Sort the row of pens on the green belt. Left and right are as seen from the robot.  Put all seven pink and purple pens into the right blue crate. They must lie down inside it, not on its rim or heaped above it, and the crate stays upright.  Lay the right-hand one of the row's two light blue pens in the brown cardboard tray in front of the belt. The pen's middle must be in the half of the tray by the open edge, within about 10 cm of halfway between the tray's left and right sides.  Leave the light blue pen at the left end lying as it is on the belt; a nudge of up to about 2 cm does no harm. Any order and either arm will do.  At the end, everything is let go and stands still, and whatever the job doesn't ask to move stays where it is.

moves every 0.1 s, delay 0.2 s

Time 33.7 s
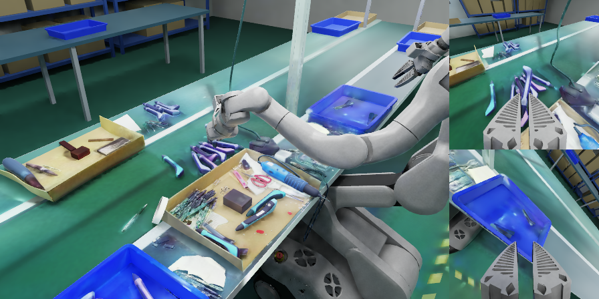C533 R700654635464581546507453588040e775621538 L495671535481570569597501526018e578618429

L531501509501508500490e501494485
L532502506499509501490
L521501504500506501490
L523501507501506500490
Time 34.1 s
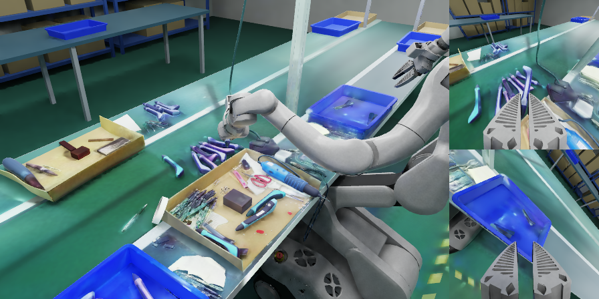C533 R700654635464581546507453588040e775621538 L507672538489569571599500516018e580618425

L531502509501508500490
L537501511501510500490e501494490
L525502507500507500490e498490490
L518501504500506501490
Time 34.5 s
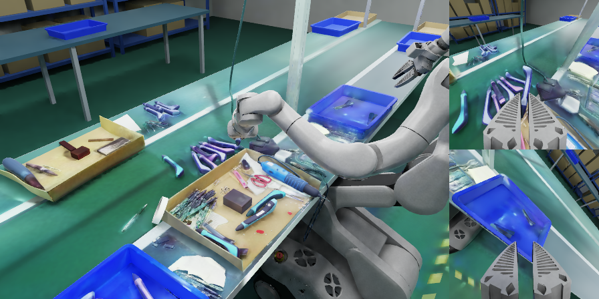C533 R700654635464581546507453588040e775621538 L518672542496569573600500505018e581619422

L527500509501508501490
L536501512501510500490
L524500508500507500490e498493496
L523499509500506500490e496491497
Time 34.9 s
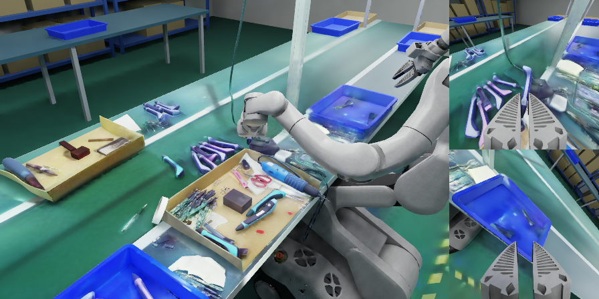C533 R700654635464581546507453588040e775621538 L529673545504569573600501494018e581617420

L525498511501508501490
L532498515501510501490
L521498510501506500490
L521496512501506500490
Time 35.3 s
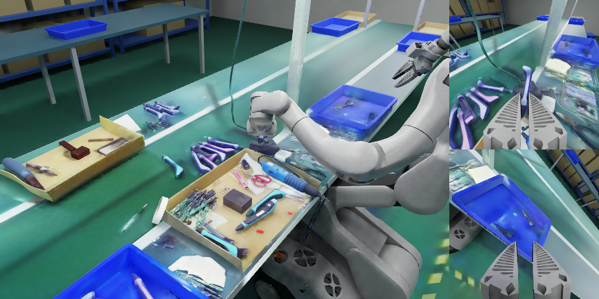C533 R700654635464581546507453588040e775621538 L541674549512569572599500483018e580616420

L529498516501508500490e494493505
L533497519501510501490e492492507
L515495510501506502490
L517495512501506501490
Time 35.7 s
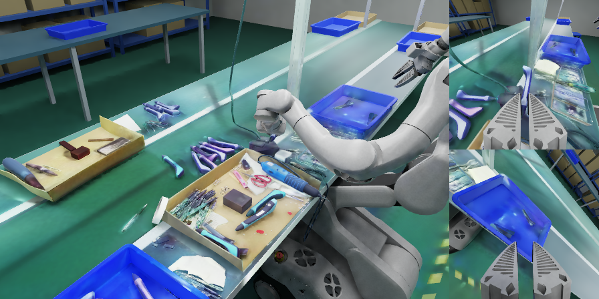C533 R700654635464581546507453588040e775621538 L553675554520568570596499473018e579615422

L527498517500507500490
L532497521501508501490
L520496515501505501490e494494508
L520496515501505500490e493492509
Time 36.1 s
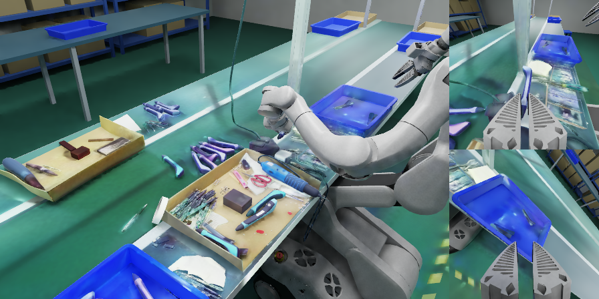C533 R700654635464581546507453588040e775621538 L563675559526569568593500464018e577615425

L521495518501506501490
L528495522501507501490
L519495516501505501490
L519495517501504500490
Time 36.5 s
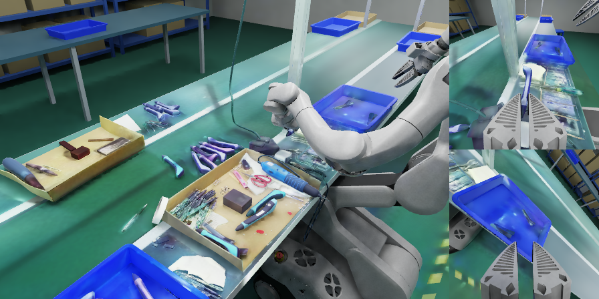C533 R700654635464581546507453588040e775621538 L573676565532569565590500456018e575614430

L524498520500504500490
L529498524501505500490
L518496517501503500490e496496514
L518496518501502500490e496496515
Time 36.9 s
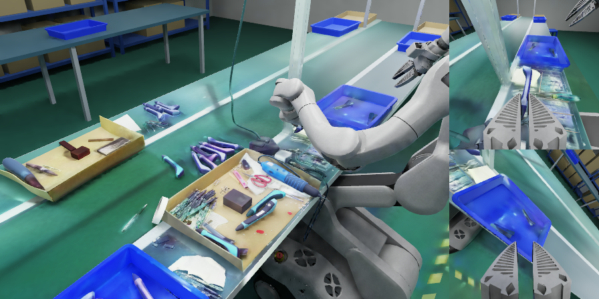C533 R700654635464581546507453588040e775621538 L583676571536569563587500450018e575615436

L519497522500502501490
L528497525500503500490
L517496518
L516497518
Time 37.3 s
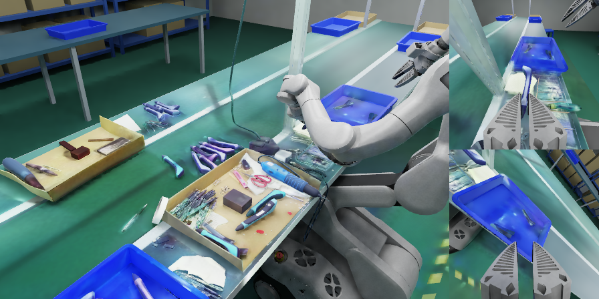C533 R700654635464581546507453588040e775621538 L592676578539569561585500447018e574615443

L521500523
L528499527
L518498518
L517498519
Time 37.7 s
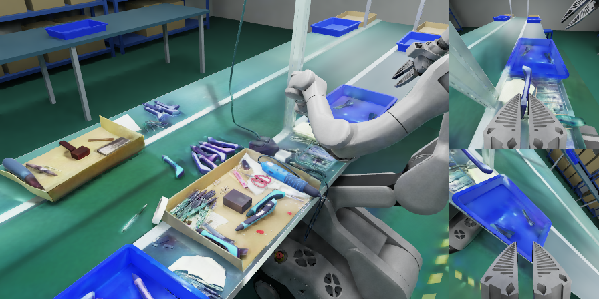C533 R700654635464581546507453588040e775621538 L601676586539569561584500446018e575617451

L520500524501498501490
L527498527
L520498518
L519498518500498499490
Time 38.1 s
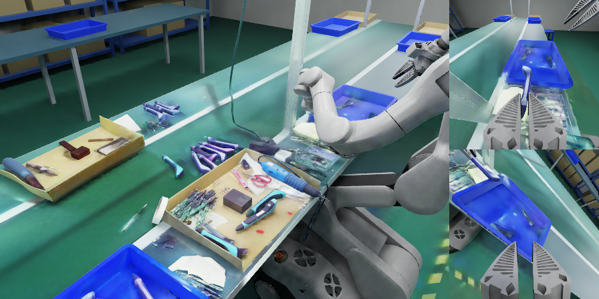C533 R700654635464581546507453588040e775621538 L609676594538569562585501447018e578619459

L520499524500496500490
L528500527
L519500518500499500490
L518499519500497500490e515508518
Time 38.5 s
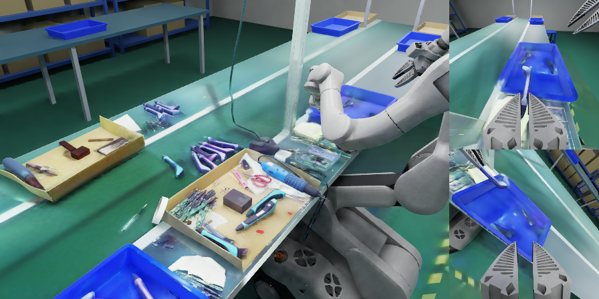C533 R700654635464581546507453588040e775621538 L618676603536569563586501450018e582622467

L521499524501496500490e520509523
L530499527501497498490
L520500517
L520500518500498500490
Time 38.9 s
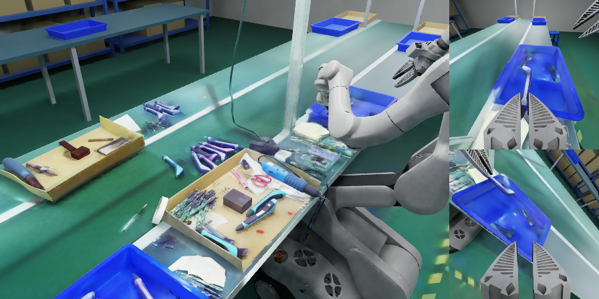C533 R700654635464581546507453588040e775621538 L625676611533568565588501453018e588624475

L522501523500497500490
L530500526500497499490
L520500517
L522500517
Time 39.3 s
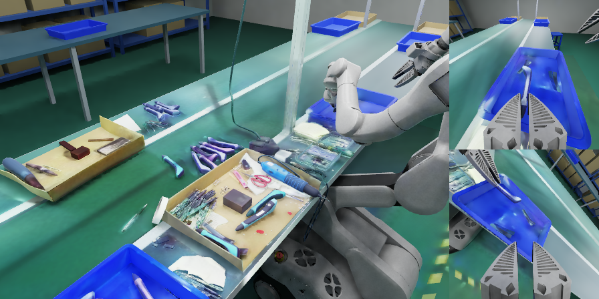C533 R700654635464581546507453588040e775621538 L634676619531568566590501457018e595625483

L523501522500498500490
L529498527
L520497517
L518498516
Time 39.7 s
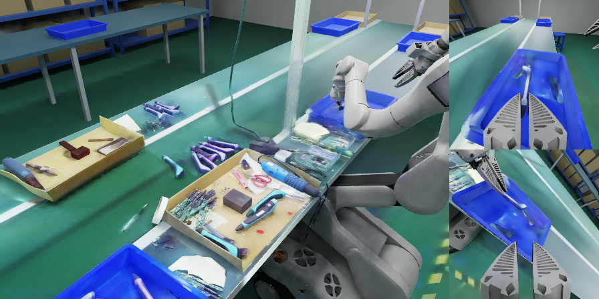C533 R700654635464581546507453588040e775621538 L642677627530568567591500459017e602624490

L520500521
L520508518
L513515512
L505524505
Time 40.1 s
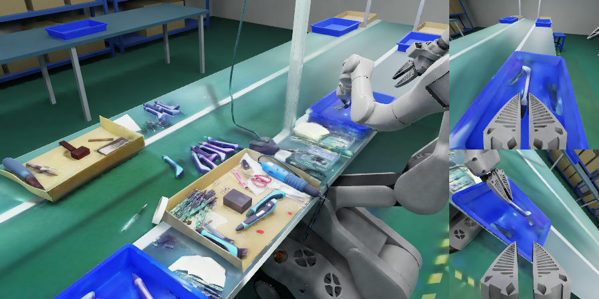C533 R700654635464581546507453588040e775621538 L650678633530568567591500459017e608622496

L502528502
L500526501e499500500
L499523500e498498501
L495518501
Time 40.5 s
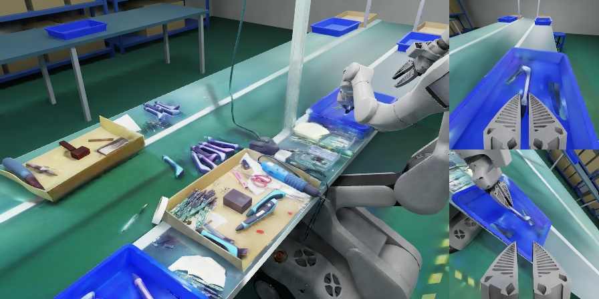C533 R700654635464581546507453588040e775621538 L653688635530568567591500459017e611623497

L497515501
L500508501500499500515
L501503501500499500515
L502500501500500500514
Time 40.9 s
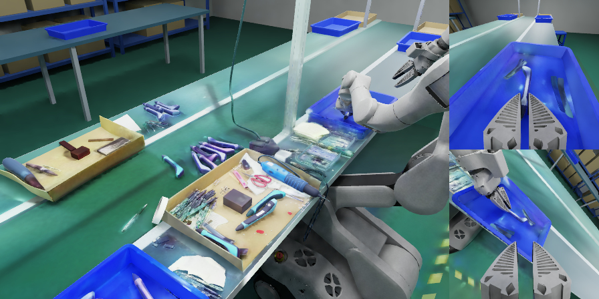C533 R700654635464581546507453588040e775621538 L652694635530568567591501459018e611623497

hold
hold
hold
hold
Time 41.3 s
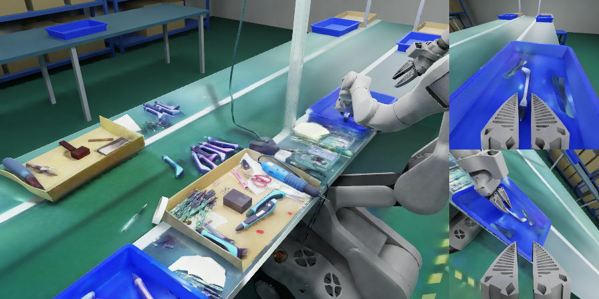C533 R700654635464581546507453588040e775621538 L652695635529568567591500459031e611623497

L497490494
L494481487
L490477481
L488477477501500499500e479509478
L487478476502500498500e479511474
L483481475503499499500
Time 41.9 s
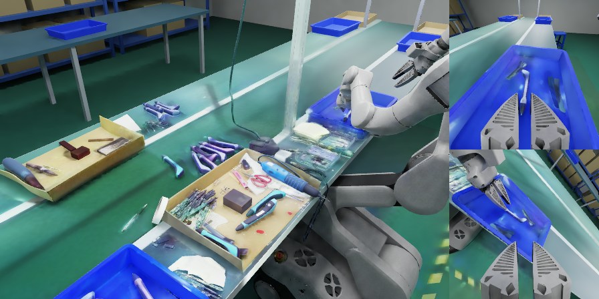C533 R700654635464581546507453588040e775621538 L651687631530567568591501459031e607625492

L485489472
L485497468502500499500
L482501466502500499500
L482503465502500499500
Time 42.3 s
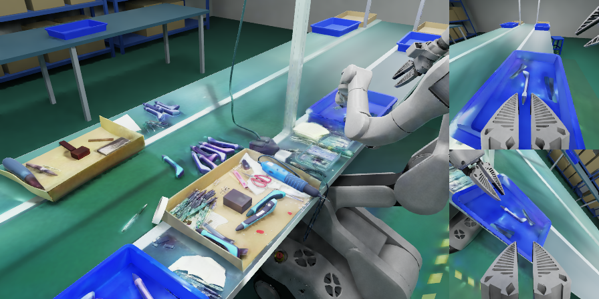C533 R700654635464581546507453588040e775621538 L645679621531564570591501459031e600630482

L486503472
L489499476501500499500
L489493477502500498500
L487483473503500498500
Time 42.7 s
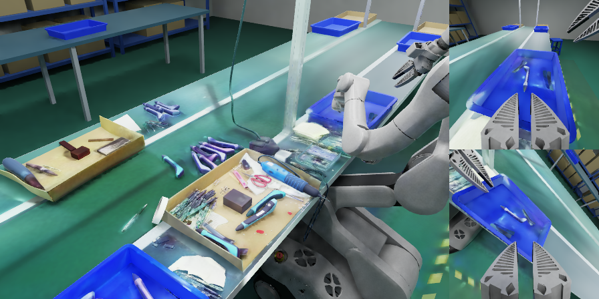C533 R700654635464581546507453588040e775621538 L639679609531562572591501459031e596634468

L486474470503500498500
L487474471503500499500
L488478474503500499500
L494489484
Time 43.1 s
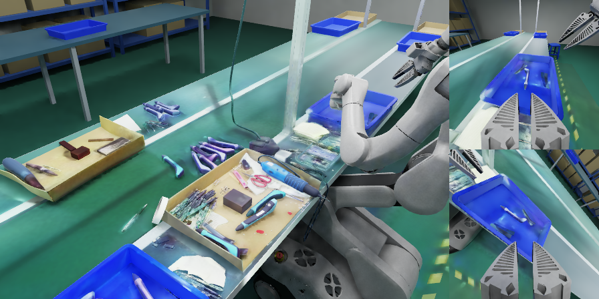C533 R700654635464581546507453588040e775621538 L633670600533557575591501459031e592635457

L499499493
L501502498
L501501498
L501501498
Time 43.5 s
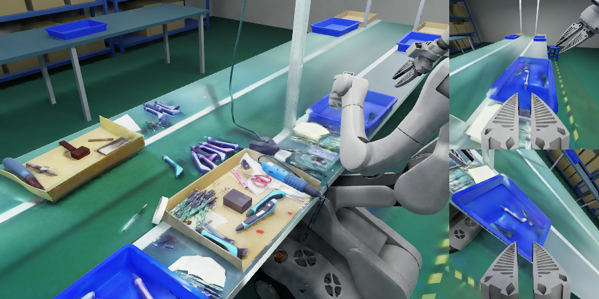C533 R700654635464581546507453588040e775621538 L631665595533556576591501459031e591635451

hold
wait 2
L486503500499498500500e498498499
L448513499496493501500e493494494
L397525494493485503500e487489488
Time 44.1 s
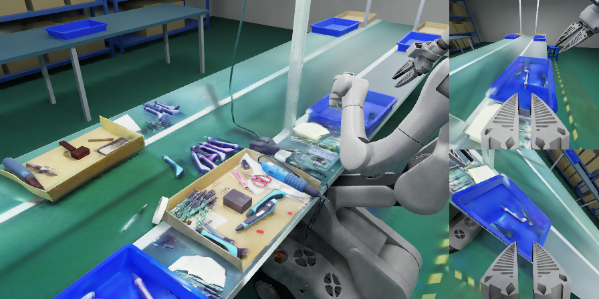C533 R700654635464581546507453588040e775621538 L630665594533556576591501460031e591635450

L351530482492479504500e482484480
L401519485495486503500e488489486
L388516470494484503500e487486484
L341512444493477502500e483479476
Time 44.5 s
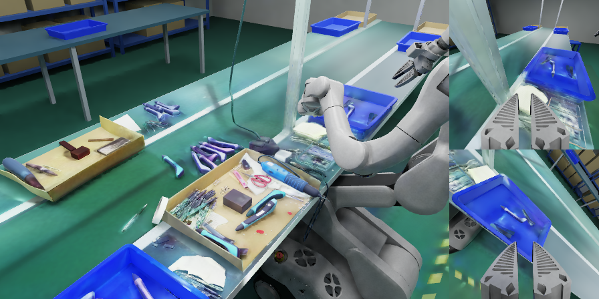C533 R700654635464581546507453588040e775621538 L590674591516563576598501479031e586631445

L381508455495482502500e488484482
L392503443496483501500e490484481
L363495414497477500500e488478474
L400496435497483501500e491483482
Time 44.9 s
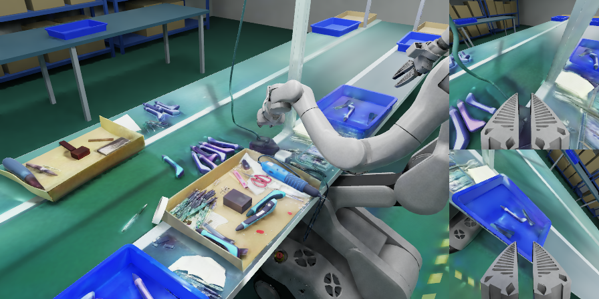C533 R700654635464581546507453588040e775621538 L541678573496568573600502504031e581625438

L424494436498486500500e493485485
L415486420499483499500e494483481
L418485416499483499500e494482481
L456490450500490499500e497489489
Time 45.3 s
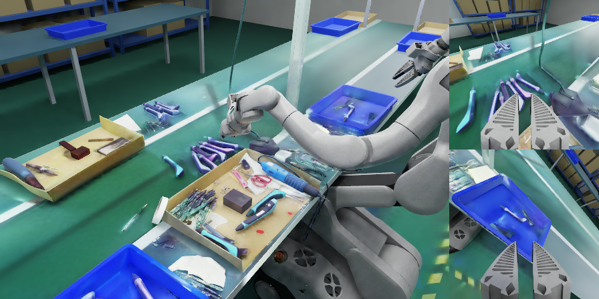C533 R700654635464581546507453588040e775621538 L500675543479570568596501529031e578618430

L481496479500496500500e499495496
L495500495
L497499499
L497499499
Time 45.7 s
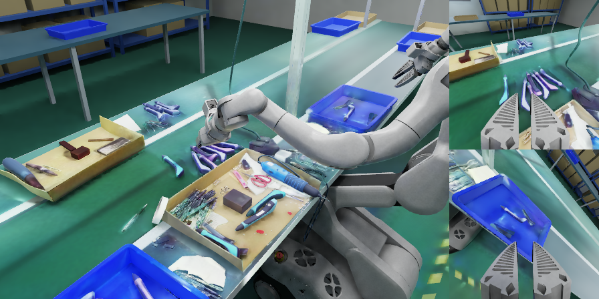C533 R700654635464581546507453588040e775621538 L483671526472571565591499541031e577614426

L497499499
hold
hold
hold
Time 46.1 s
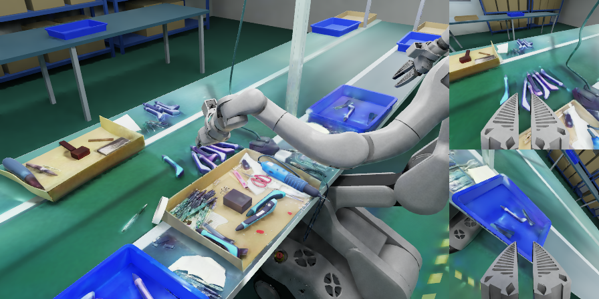C533 R700654635464581546507453588040e775621538 L483671525471571565591500541031e577614426

hold
L499511503500500501505
L497521507500501501505
L498529510
L497528510
L496527511501501500500
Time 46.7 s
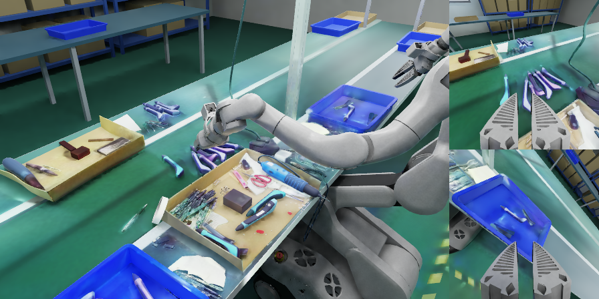C533 R700654635464581546507453588040e775621538 L481676527471571565592501540035e577615427

L496527511
L496524511
L496521513
L496519514
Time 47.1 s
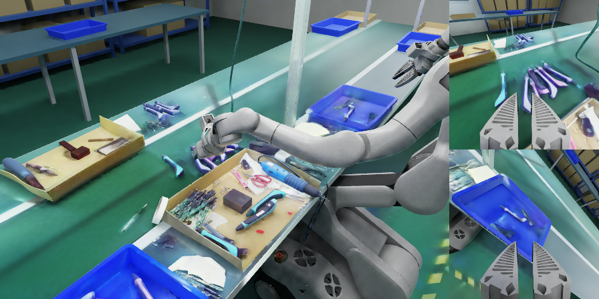C533 R700654635464581546507453588040e775621538 L480688530471570565592501539035e576616432

L496518515
L496515513
L496512512
L497509511
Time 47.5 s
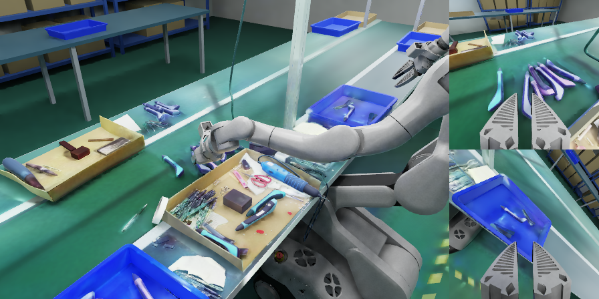C533 R700654635464581546507453588040e775621538 L478696534471570565592501539035e575616439

L497509510
L499505507501500500464
L500500504501500500464
L500500502501500500480
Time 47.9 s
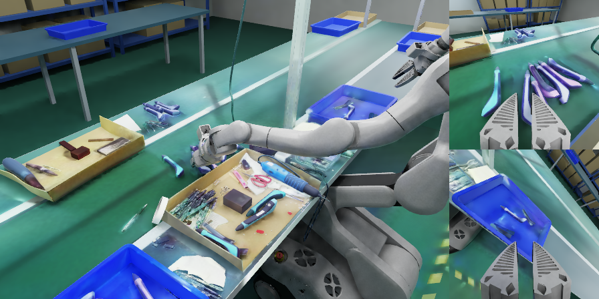C533 R700654635464581546507453588040e775621538 L477700537472570565592501539028e573614443

L500500502501500500480
L500499502501500500480
L505490503
L510480504
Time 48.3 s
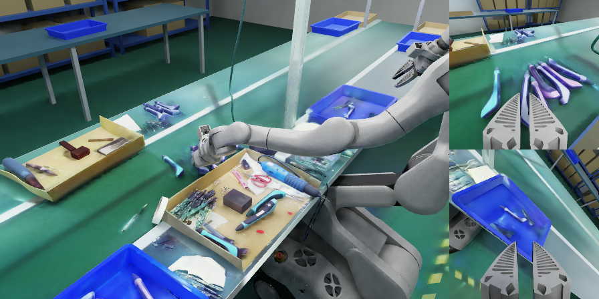C533 R700654635464581546507453588040e775621538 L476700538471570566592501539020e573614443

L513477502
L514477501
L514477502
L514476502
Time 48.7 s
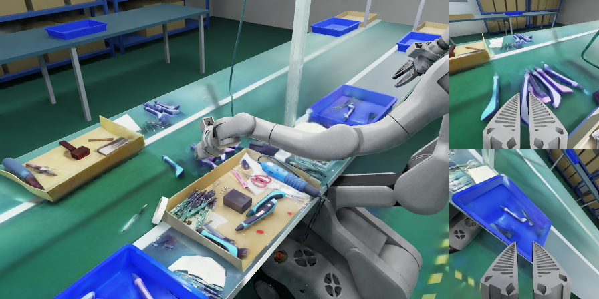C533 R700654635464581546507453588040e775621538 L480692540471569566592501539020e575617439

L514477502
L513477502
L508487501
L503497499
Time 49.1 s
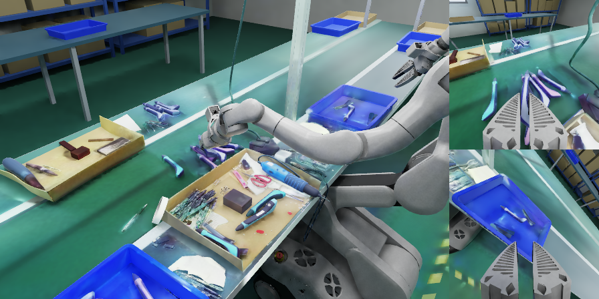C533 R700654635464581546507453588040e775621538 L485682541471569566592501539020e577619436

hold
hold
hold
hold
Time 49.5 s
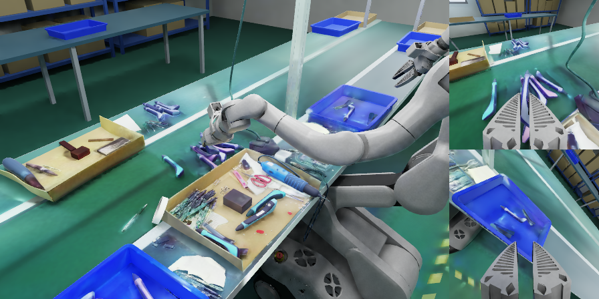C533 R700654635464581546507453588040e775621538 L486680541471569566592501539020e577619435

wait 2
L513499505499504500490
L526498510499509500490
L533499512499512500490
L534499511499512500490
L532499510499512500490
L532499509499513500490
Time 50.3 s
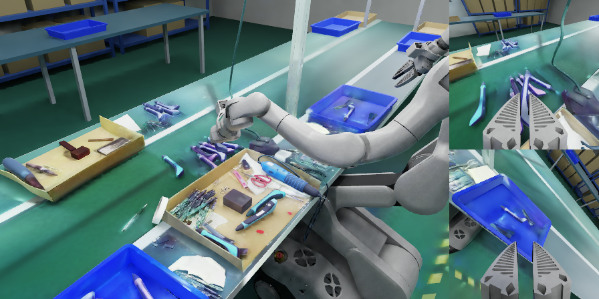C533 R700654635464581546507453588040e775621538 L497679545480570569596500527020e577618433

L533499509499514500490
L530498509499512501490
L529497509500512501490
L533498510500514501490
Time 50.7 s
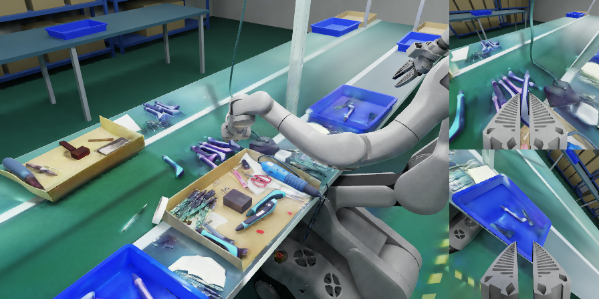C533 R700654635464581546507453588040e775621538 L511679548494571570600500509020e577617431

L530500509500513501490e494488496
L529498510500512501490e493486497
L525495507500512502490
L528495509500513501490
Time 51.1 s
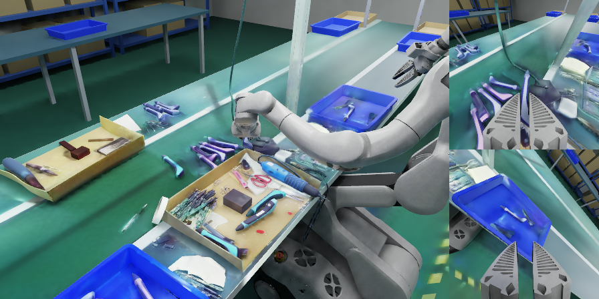C533 R700654635464581546507453588040e775621538 L525679553507571570600499491020e576615431

L531497512500512501490
L531497513500511501490
L533498514501512500490e492487506
L520497510501508501490e491484503
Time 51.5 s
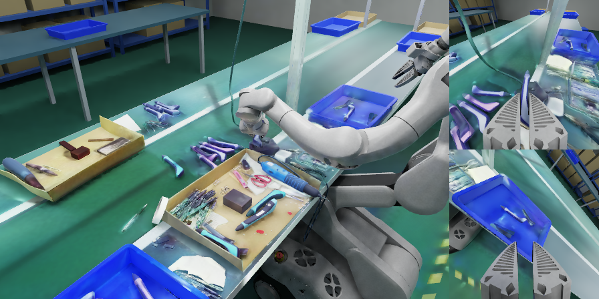C533 R700654635464581546507453588040e775621538 L538679556518572567597500474020e574612432

L510495508500505502490
L522496513500507501490
L533497518501510501490
L521497513501507501490
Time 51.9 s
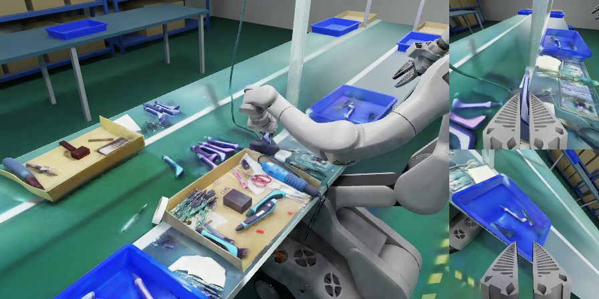C533 R700654635464581546507453588040e775621538 L549679560526572565593499463020e572609434

L521497514501505501490e494490507
L526498517500505501490e494489509
L525495519501506501490
L515495514501504501490
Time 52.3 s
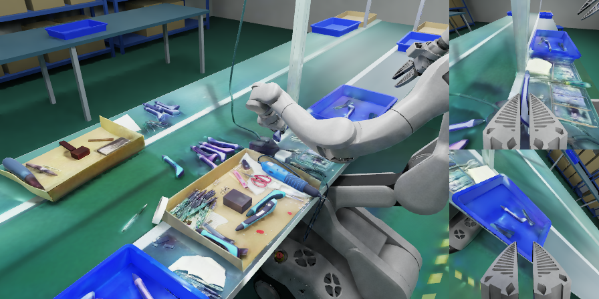C533 R700654635464581546507453588040e775621538 L561679566533571562589499454020e571608437

L519498516500503501490
L525498520500503501490
L530498524501504500490e497497516
L519498516e496494511
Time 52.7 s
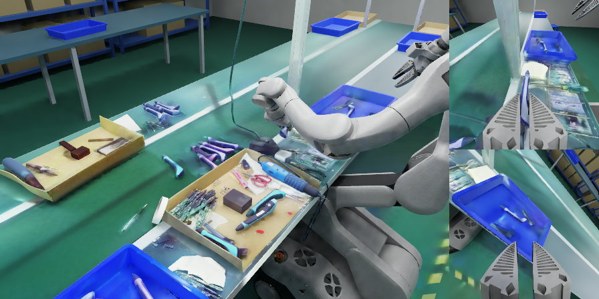C533 R700654635464581546507453588040e775621538 L569678571536571560586500449020e570607441

L514495518
L521496523
L529497526
L518498518
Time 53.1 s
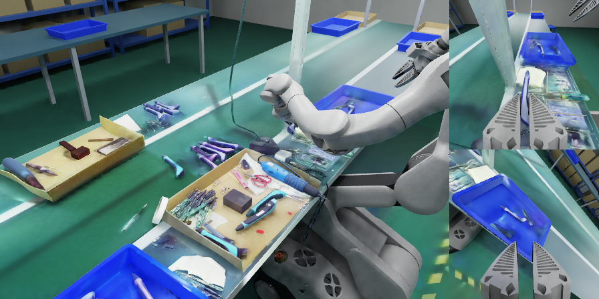C533 R700654635464581546507453588040e775621538 L578678579537571560585500447020e570607446

L517498519500499501490
L520499524
L527498529500498500490
L517497520
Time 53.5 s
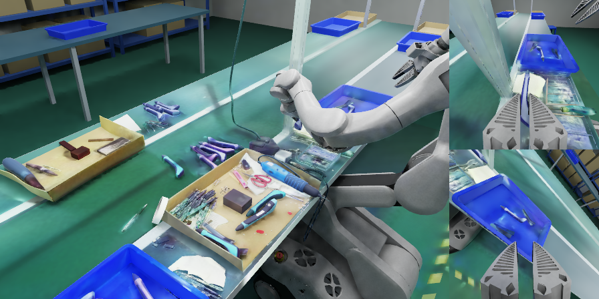C533 R700654635464581546507453588040e775621538 L586677586537571560585500448020e571609453

L517498520500498501490
L518499526500496501490
L525497531500496500490
L516498520
